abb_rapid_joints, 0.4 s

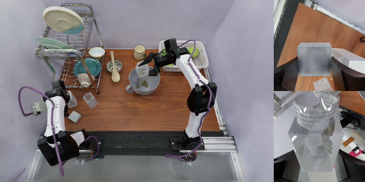R joints 16 111 106 -57 -60 61, 349 -32 289, -3 90 -44, -49 -39 -78, 56. L joints 21 63 50 -68 -35 -92, 158 440 137, -8 59 -80, 90 39 19, 57. Camera -160 5 965, 48 -1 -88, 0 -100 1
T_ROB_R: MoveAbsJ [16.3,110.8,105.9,-56.8,-60.5,61.4], vmax, fine, tool0;
T_ROB_R: g_MoveTo 56.5;
T_ROB_L: MoveAbsJ [20.8,63.2,50.5,-67.5,-35.5,-92.4], vmax, fine, tool0;
T_ROB_L: g_MoveTo 56.7;

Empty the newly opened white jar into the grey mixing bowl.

T_ROB_R: MoveAbsJ [12.8,121.1,116.8,-74.1,-72.0,71.0], vmax, fine, tool0;
T_ROB_R: g_MoveTo 15.2;
T_ROB_L: MoveAbsJ [33.8,77.3,48.6,-63.0,-30.8,-102.2], vmax, fine, tool0;
T_ROB_L: g_MoveTo 16.3;
